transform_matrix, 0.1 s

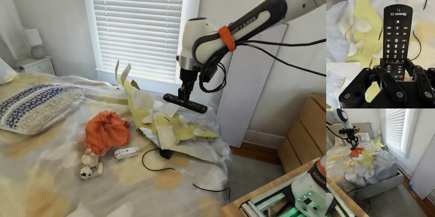R 506 266 299, 3 0 -100, -62 78 -1, 50. Camera -68 646 712, 75 -35 -56, -40 -91 4
matrix: -0.785 -0.619 0.026 0.506 -0.620 0.785 0.002 0.266 -0.022 -0.015 -1.000 0.299; gripper: 0.050

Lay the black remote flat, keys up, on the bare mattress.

matrix: -0.767 -0.641 0.001 0.513 -0.641 0.767 -0.005 0.258 0.003 -0.004 -1.000 0.304; gripper: 0.010
